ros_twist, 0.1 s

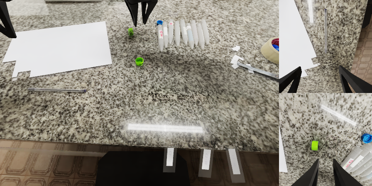R 583 27 51, -1 -1 -100, 38 -92 1, 26. L 388 265 119, 1 0 -100, -100 3 -1, 69. Base. Camera 220 27 258, 50 0 -87, 1 -100 1

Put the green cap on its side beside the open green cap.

right_twist: {linear: {x: 0.007, y: 0.015, z: -0.007}, angular: {x: 0.00, y: 0.00, z: 0.00}}
right_gripper: {position: 0.025}
left_twist: {linear: {x: 0.000, y: 0.000, z: 0.000}, angular: {x: 0.00, y: 0.00, z: 0.00}}
left_gripper: {position: 0.070}
cmd_vel: {linear: {x: 0.000, y: 0.000}, angular: {z: 0.00}}
